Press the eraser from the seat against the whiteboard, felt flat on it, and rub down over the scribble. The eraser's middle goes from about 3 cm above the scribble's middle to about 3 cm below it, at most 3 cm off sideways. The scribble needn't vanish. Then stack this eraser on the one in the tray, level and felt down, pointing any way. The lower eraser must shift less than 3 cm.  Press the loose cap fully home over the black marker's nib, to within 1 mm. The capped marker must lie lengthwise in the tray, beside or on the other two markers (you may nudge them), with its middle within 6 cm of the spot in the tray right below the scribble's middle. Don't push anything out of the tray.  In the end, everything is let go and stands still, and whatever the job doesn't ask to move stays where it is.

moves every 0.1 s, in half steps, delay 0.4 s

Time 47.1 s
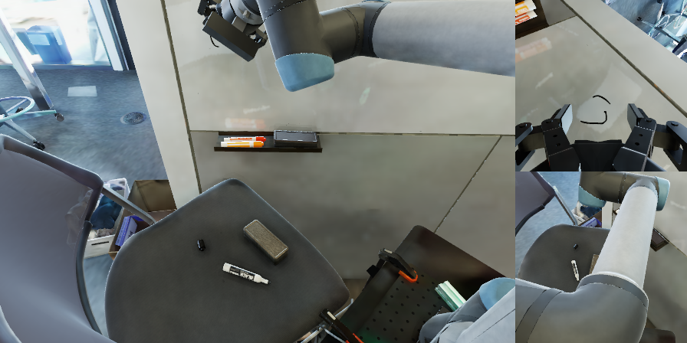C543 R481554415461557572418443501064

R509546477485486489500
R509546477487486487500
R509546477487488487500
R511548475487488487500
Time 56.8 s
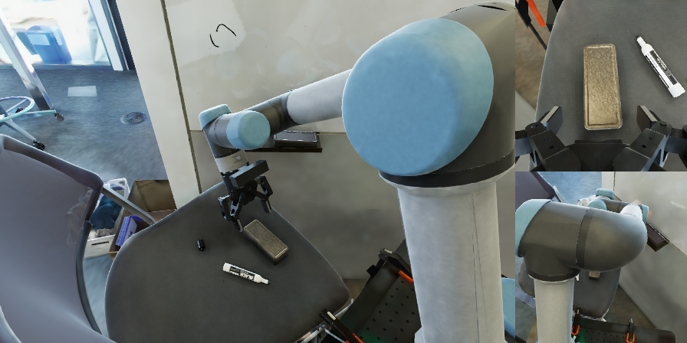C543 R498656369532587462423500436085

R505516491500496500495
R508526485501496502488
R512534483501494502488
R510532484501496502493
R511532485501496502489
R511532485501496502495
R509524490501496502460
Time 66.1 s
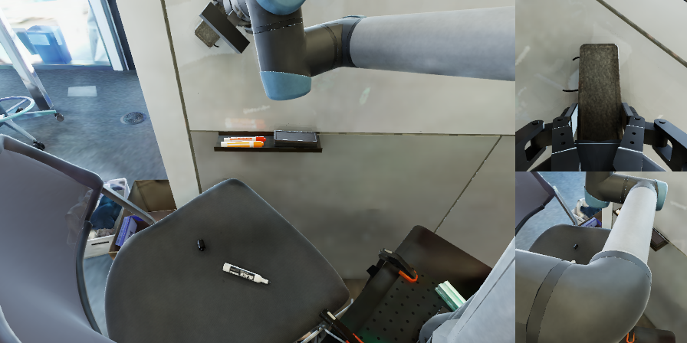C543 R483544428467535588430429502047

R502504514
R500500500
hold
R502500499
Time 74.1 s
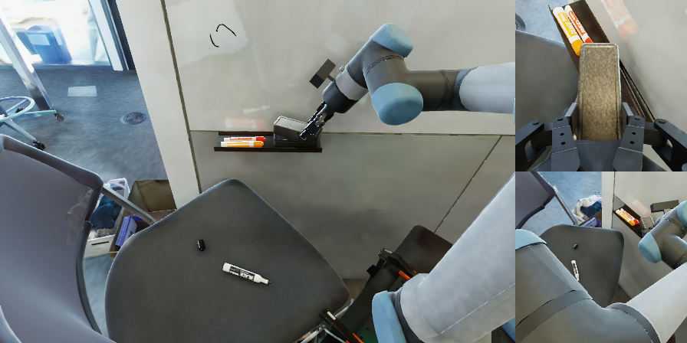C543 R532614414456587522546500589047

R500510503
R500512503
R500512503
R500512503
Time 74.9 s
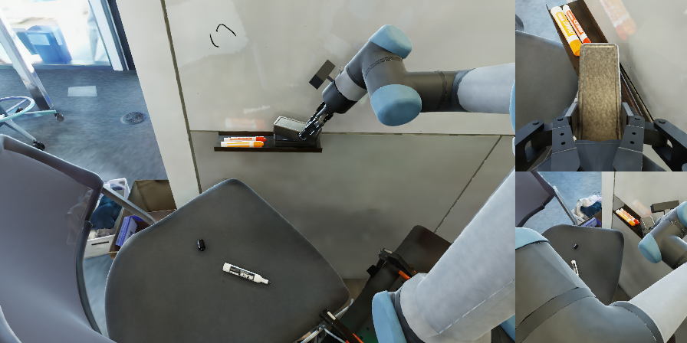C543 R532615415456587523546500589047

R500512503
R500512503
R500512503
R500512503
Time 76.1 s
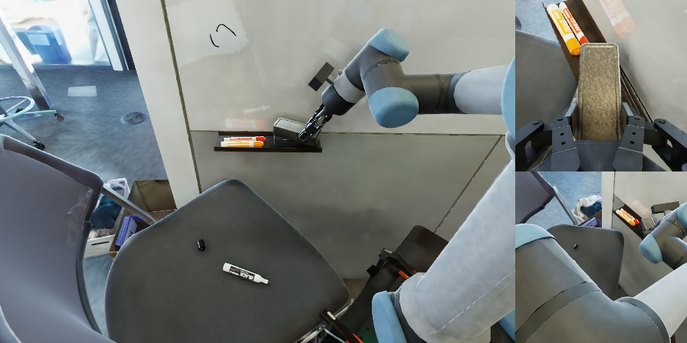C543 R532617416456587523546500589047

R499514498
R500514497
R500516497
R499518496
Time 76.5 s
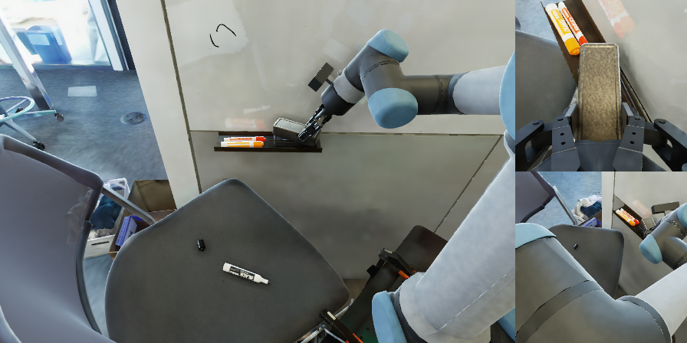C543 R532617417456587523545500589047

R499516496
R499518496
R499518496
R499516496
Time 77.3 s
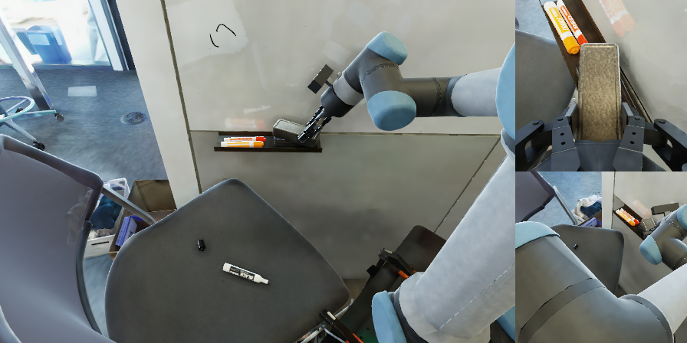C543 R532619417456587523545500589047

hold
hold
hold
R500502500500500500515
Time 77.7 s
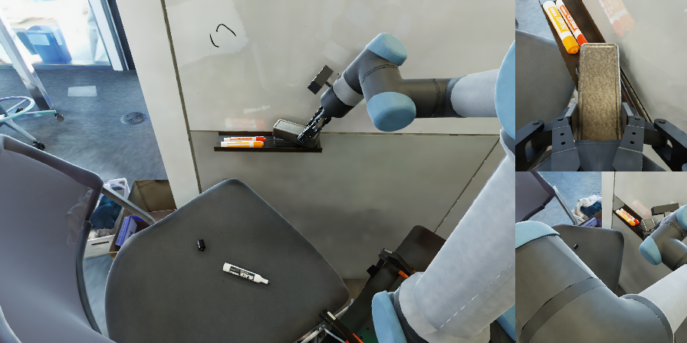C543 R532619417456586523545499589047

R500502500500500500515
R500502500500500500515
R500502500500500500515
R500502500500500500510
hold
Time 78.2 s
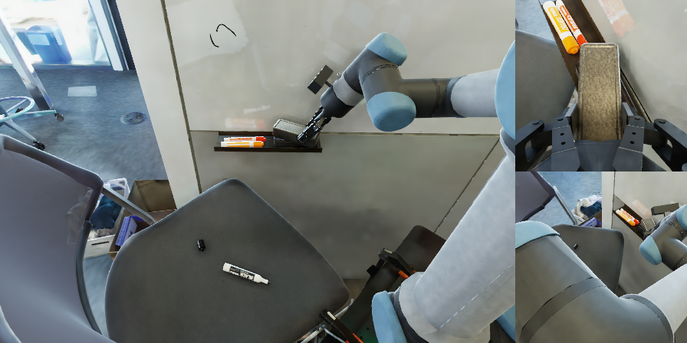C543 R532619417456586523545499589047

hold
hold
hold
hold
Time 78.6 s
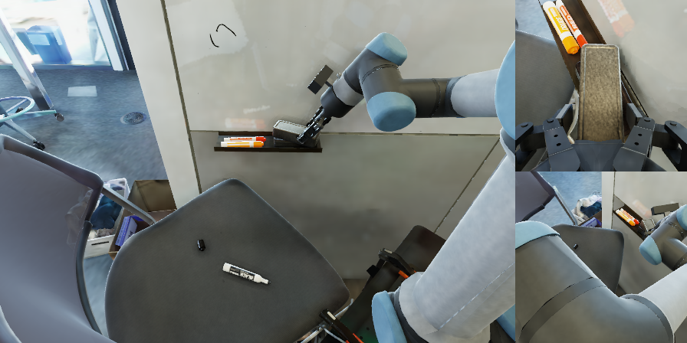C543 R532619417456586524545499589062

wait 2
R503486497
R506468495
R514438491
R519410492
R517400465
R511400439
R505404412
R499408396
R499412386
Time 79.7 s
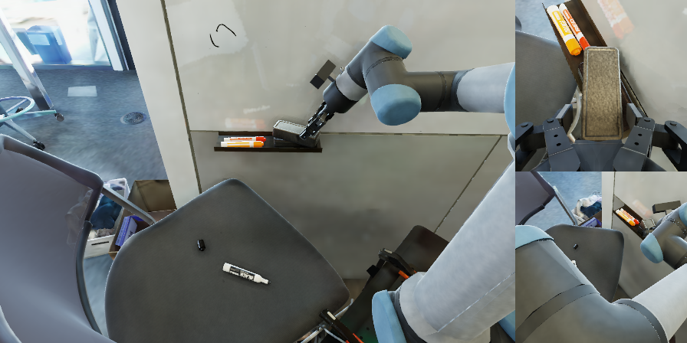C543 R533614416456587523545500589062

R498414382
R498434408
R499454436
R499474462
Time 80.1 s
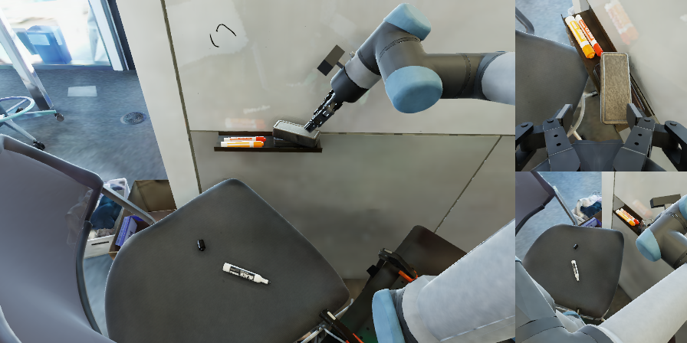C543 R534603407456587523545499589062

R499486480
R498492488
R499494496
R499498498
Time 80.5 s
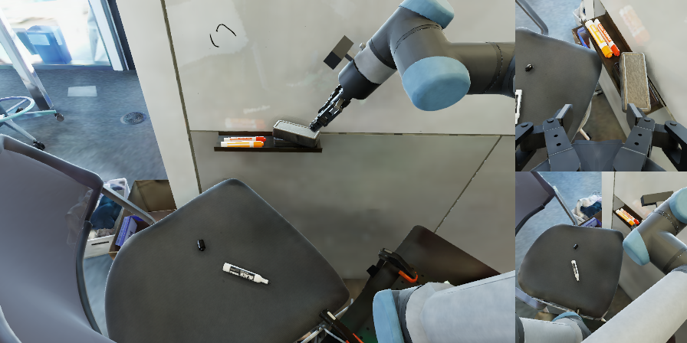C543 R534595396456586523545499589062

hold
hold
hold
hold
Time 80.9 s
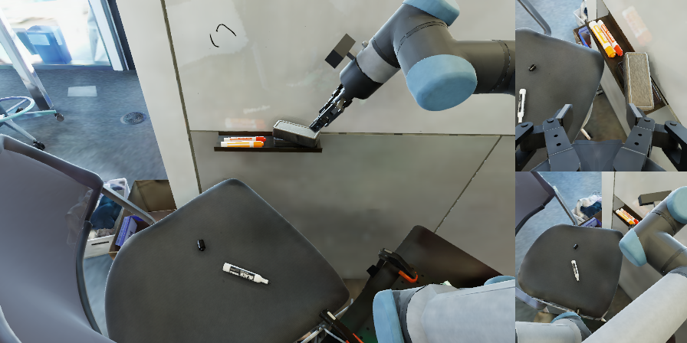C543 R534593394456586523545499589062

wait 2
R497504503
R491510505496502498500
R480522507495506497500
R465536508492510494500
R449552511491514492500
R431566511488518489500
R414582509488524486500
R396596506488528486500
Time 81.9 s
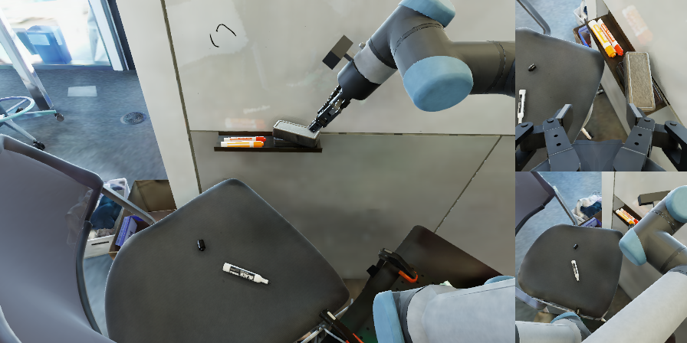C543 R533595394456587523546500589062

R381608501490532485500
R366618492493536485500
R353626480497538487500
R343630467501540489500
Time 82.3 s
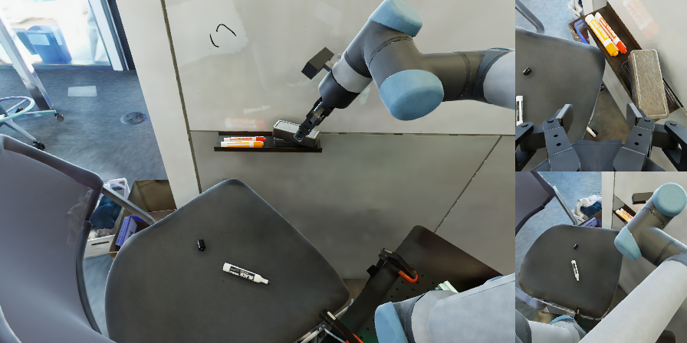C543 R526603396462590522553502585062

R337634451504542492500
R334636435508544494500
R334636420512544498500
R341634406514542501500
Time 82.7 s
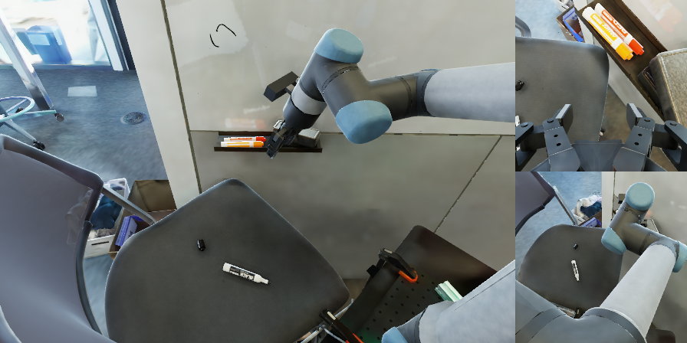C543 R510617395471593523564501577062

R349628394515542506500
R361622387516540510500
R377612384516536513500
R394602385514532514500
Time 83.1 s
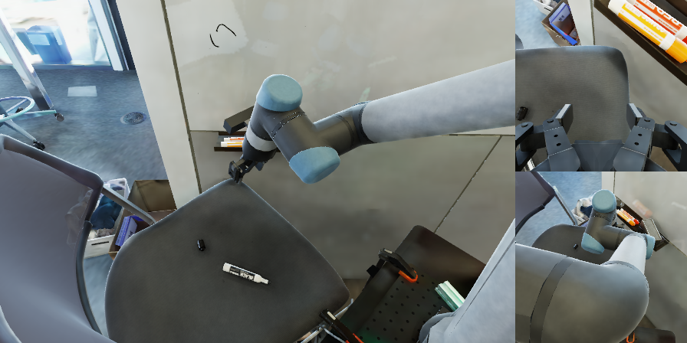C543 R491633388479593530577497564062

R409588391514528514500
R427574402512524514500
R443560420510520512500
R461542441508514509500
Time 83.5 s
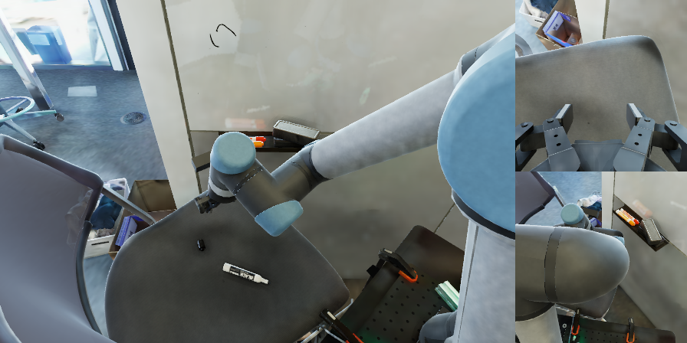C543 R474648375482590539586496550062

R476526462505510506500
R485514479504504505500
R491506489
R495502497
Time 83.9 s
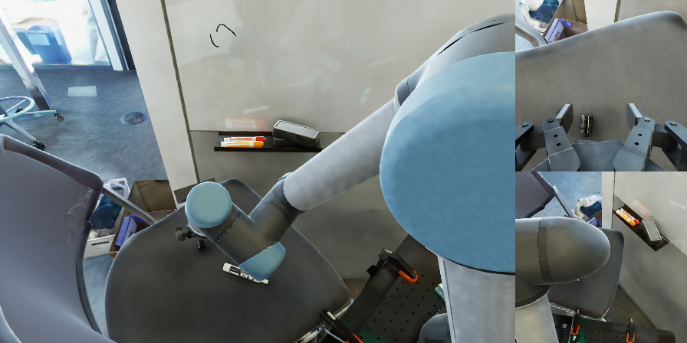C543 R464658363481587545591499540062

hold
hold
hold
hold
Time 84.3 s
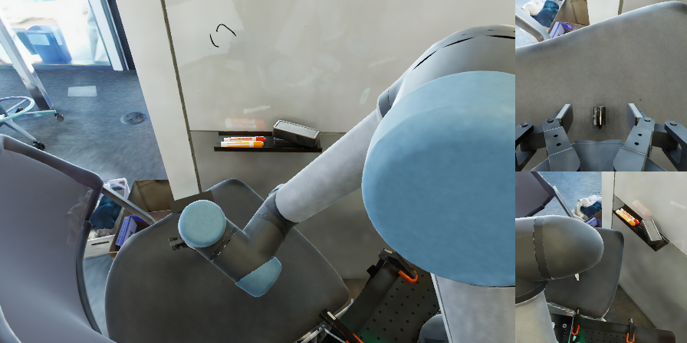C543 R462660360481586548593500538062

R502502499500502500491
R502504499500504500491
R502506499500504500478
R502506499499506498478
R503506500499504498486
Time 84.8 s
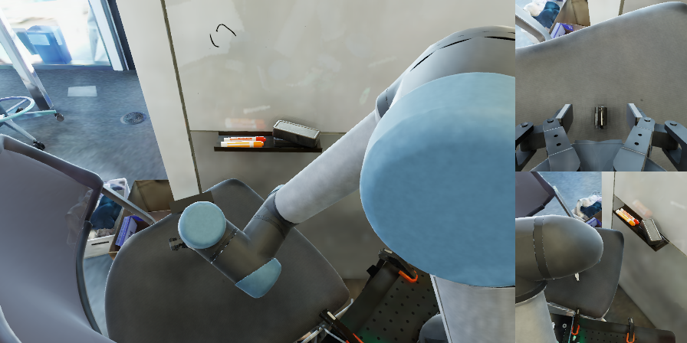C543 R462660360480586548593500538062

R501506502499504498482
R501506502500502500494
R500504500500502500495
R500506500500502500495
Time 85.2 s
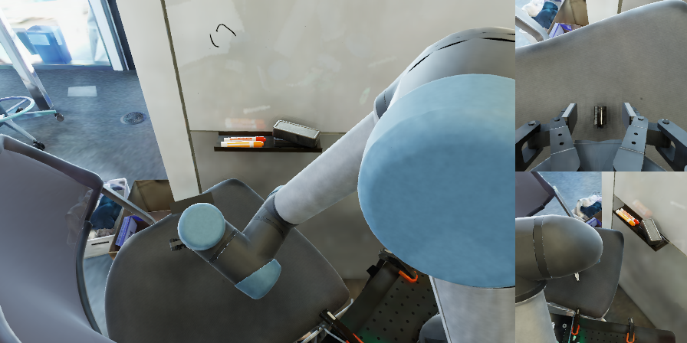C543 R462661359481586548593500536046

R500506500
R498506501
R498506501
R498506501
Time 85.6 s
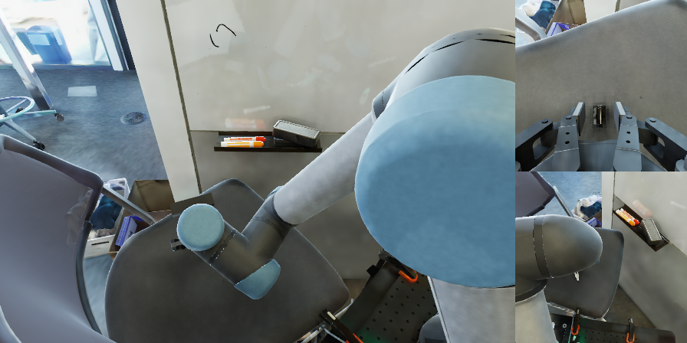C543 R462662360482586548594500535035

R498504501
R498504501
R498504501
R498504501
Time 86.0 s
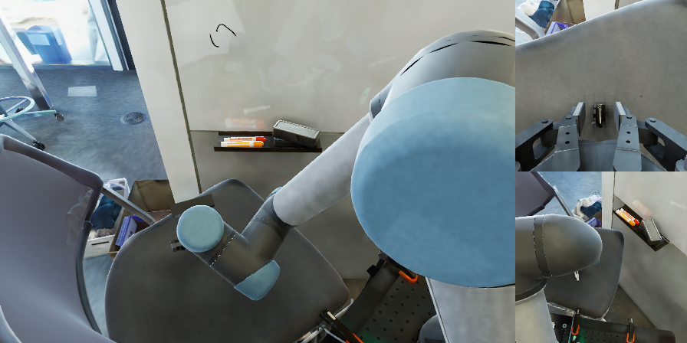C543 R462663359482586548594500535035

R498504501
R498506501
R498506501
R498506501
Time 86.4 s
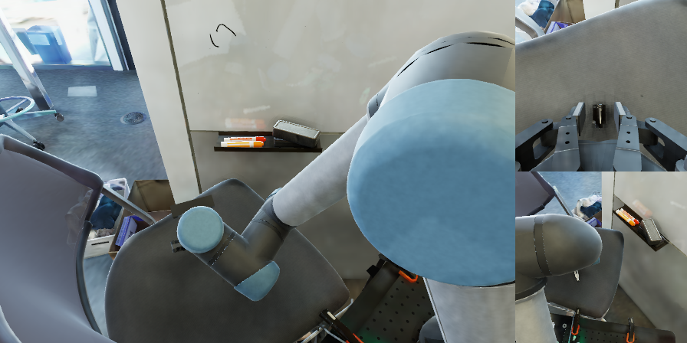C543 R462663359482586548594500535035

R498506501
R498504501
R498504501
R498506501
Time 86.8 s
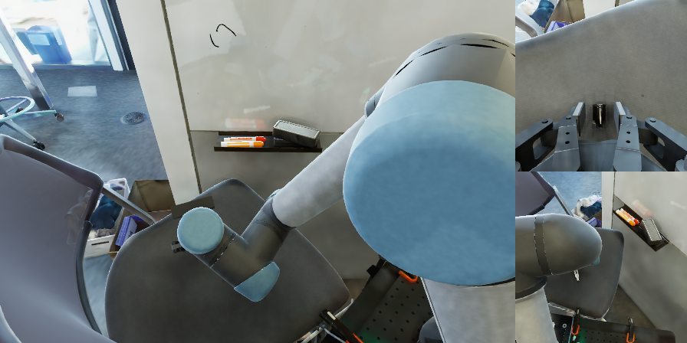C543 R462664360482586548594500535035

R498504501
R500506500
R500506500
R500504500
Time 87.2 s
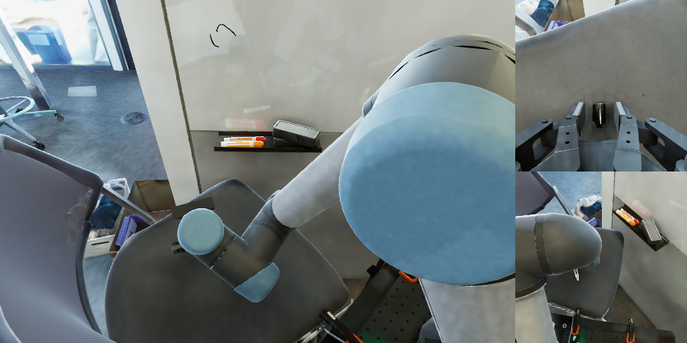C543 R462665360482586548594500535035

R500506500
R500506500
R500506500
R500506500
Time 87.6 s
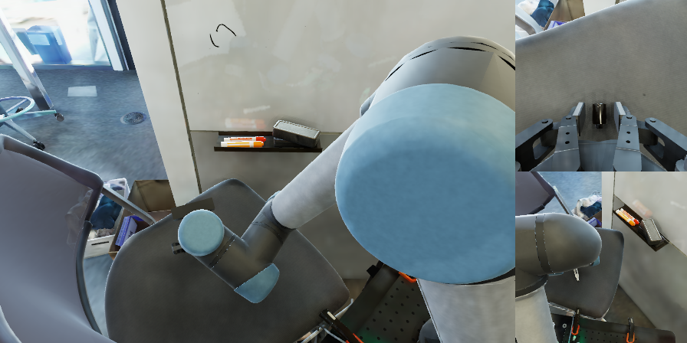C543 R462666360482586548594500535035

R500500500
hold
R502498499
R502496499
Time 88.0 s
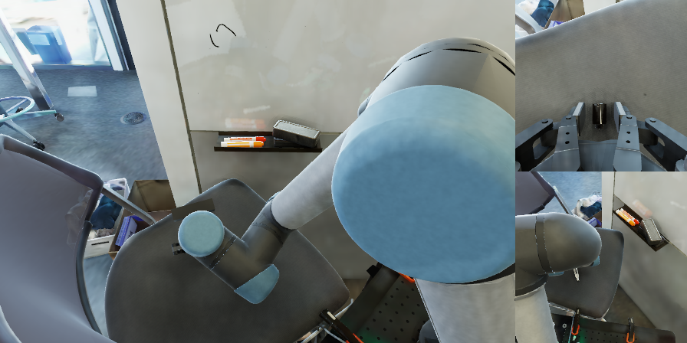C543 R462666360482586548594500535035

R503496497
R503496497
R503492497
R502490499
R502492499
R502492499
R502492499500500500466
R500494500500500500466
R500494500500500500466
R500494500500500500467
R500496500500500500482
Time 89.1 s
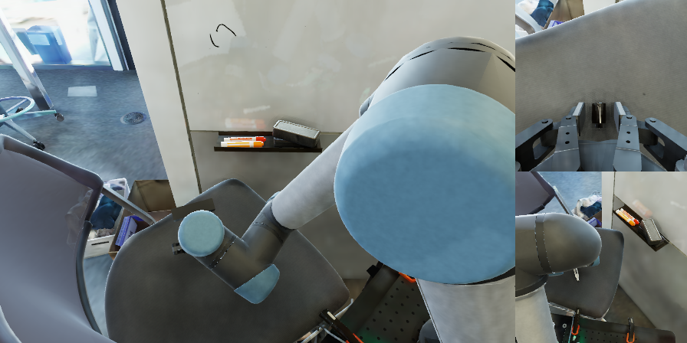C543 R462666359483586548594500535035

R500498500500500500484
R500498500500500500484
R500500500500500500484
hold
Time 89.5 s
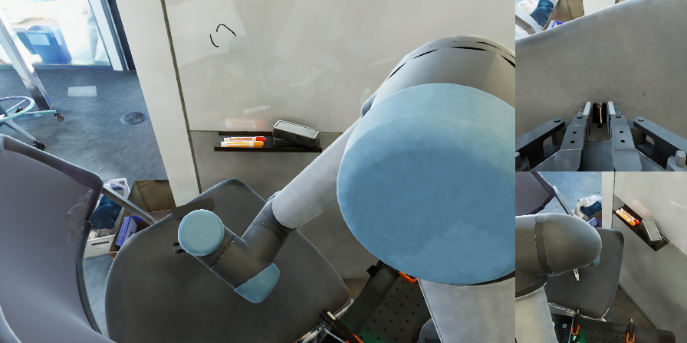C543 R462665359483586548594500535017

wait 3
R500490500
R500480500
R512468493500486500490
R524458485499472498490
R533462480499466498490
R539466478499466498490
R540474477499470498490
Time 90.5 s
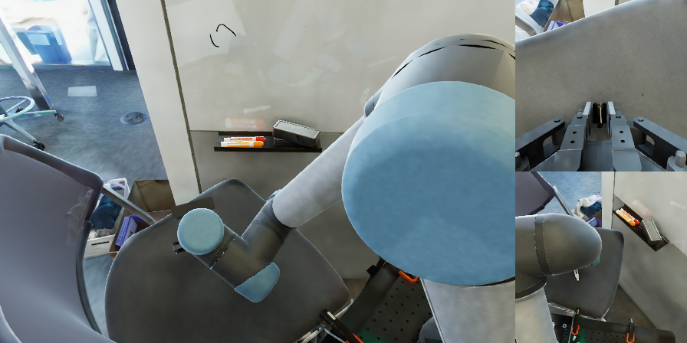C543 R463664359483586548594500535017

R540478477499472498490
R540480477499474498490
R539482478498476501490
R539482478498478501490
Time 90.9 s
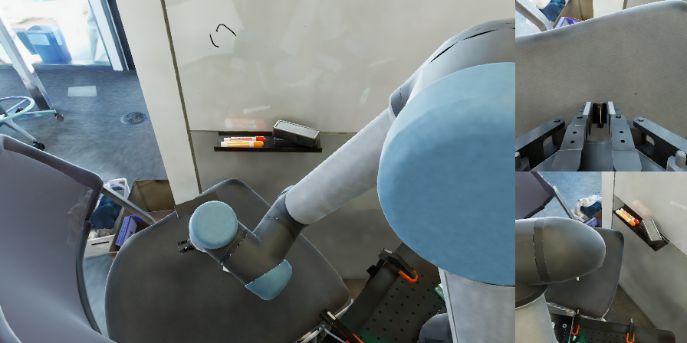C543 R466660357478586545589499546017

R540484480498478501490
R540484480499478498490
R540486480499480498490
R537488479499480498490
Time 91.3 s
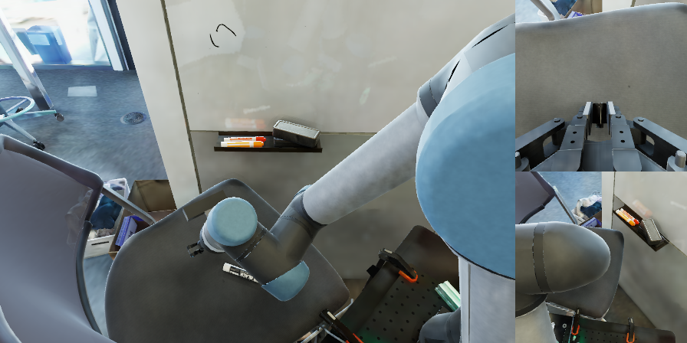C543 R471657354473587542583499555017

R534488482500482500490
R531490482500484500490
R528490484500486500490
R522492489500488500490
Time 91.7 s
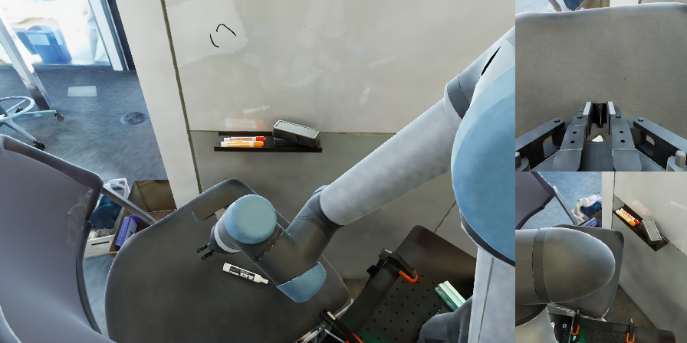C543 R475655351470587539578499562017

R521494491500488500490
R519494492500490500490
R518494490500490500490
R516494492500490500490
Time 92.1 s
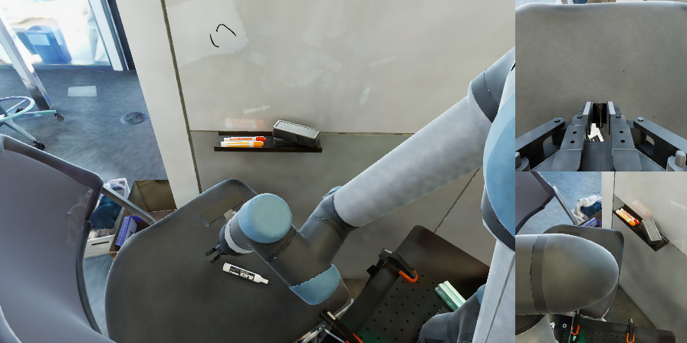C543 R480654349467587536573499568017

R515494493500490500490
R515496493500490500490
R513496494500490500490
R513496494500492500490
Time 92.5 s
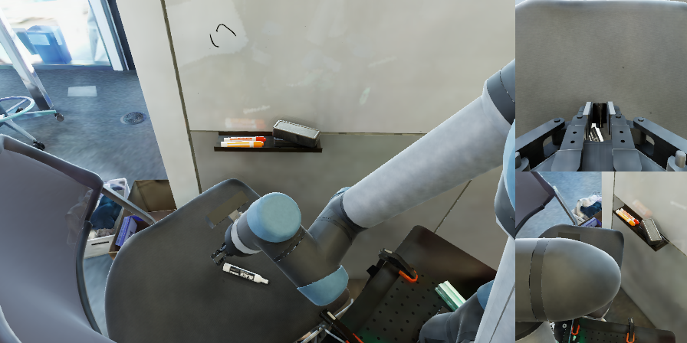C543 R481654348466587535570499571017

R512496495500492500490
R510496497500494500490
R509498495
R507498496500494500490
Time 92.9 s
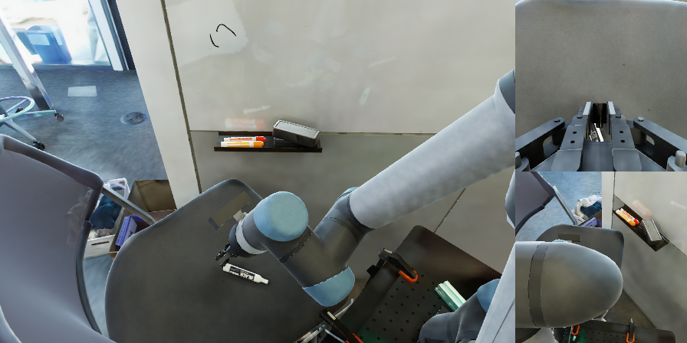C543 R483653347465587533567499574017

R507498496
R507498496
R509498498500496500490
R509498498500496500490
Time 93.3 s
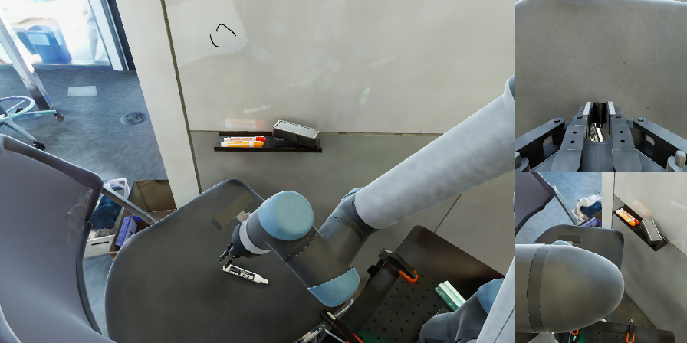C543 R485653346464587532565499576017

R509496498499494498490
R506496498
R506498498
R507498496500494500490
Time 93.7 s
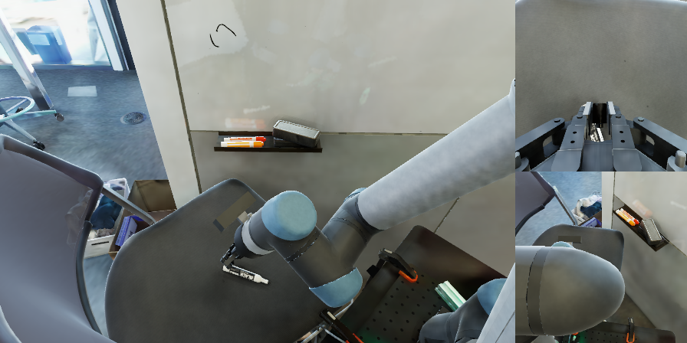C543 R485653345463587532564499577017

R506498498
R504500499
hold
hold
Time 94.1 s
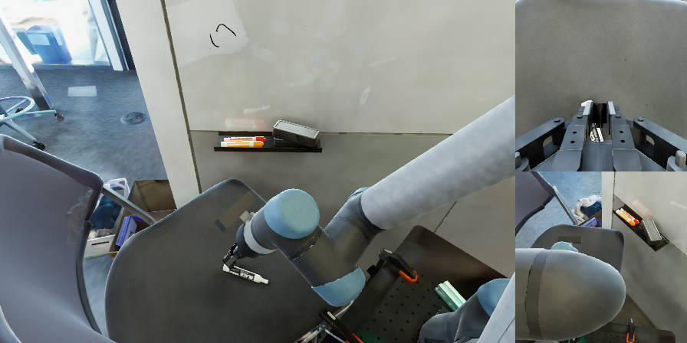C543 R486652345463588531563499578017

hold
hold
hold
hold
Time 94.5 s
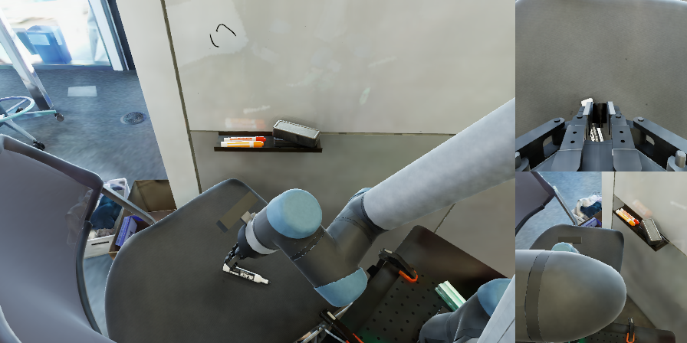C543 R487652345463588530561499579017

hold
R515504496499498498490
R547516484497488497490
R588530465496476495490
R623542442496464495490
R642546421497458497490
R639542410497458500490
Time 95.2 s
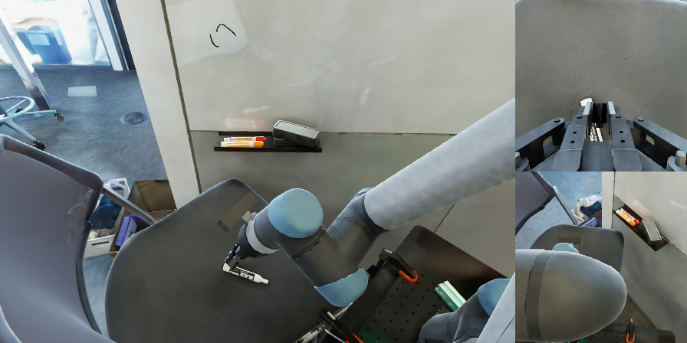C543 R487652345462588530561499579017

R611532418498464501490
R575520440500474503490
R543512461500484503490
R522506479501492502490
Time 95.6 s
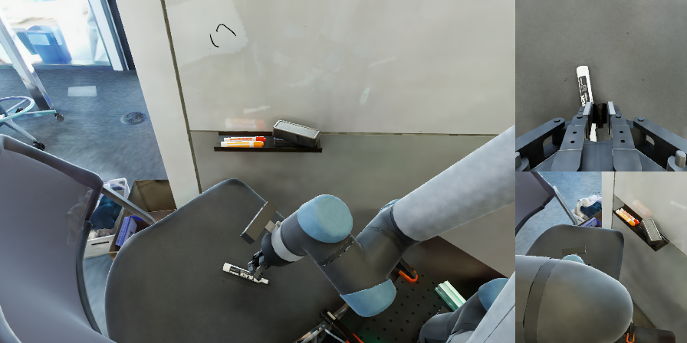C543 R500657339461589524550499586017

R511502491
R505500496
hold
hold
